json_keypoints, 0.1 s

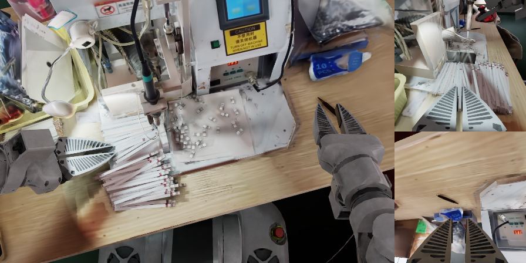R 592 -269 60, 84 -1 -55, 1 100 0, 30. L 518 173 13, 34 -69 -63, -90 -43 0, 9. Camera 285 -12 798, 33 0 -94, 1 -100 0
{"right": {"points": [491.9, -268.1, 125.6, 591.9, -293.6, 59.5, 592.4, -243.9, 59.7]}, "left": {"points": [476.9, 255.9, 89.4, 504.5, 166.3, 13.1, 530.6, 178.9, 13.3]}}

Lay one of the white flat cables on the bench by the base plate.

{"right": {"points": [491.8, -268.0, 125.4, 591.9, -294.2, 59.4, 592.3, -242.9, 59.6]}, "left": {"points": [476.4, 256.3, 87.9, 507.3, 168.9, 11.1, 525.3, 177.5, 11.2]}}
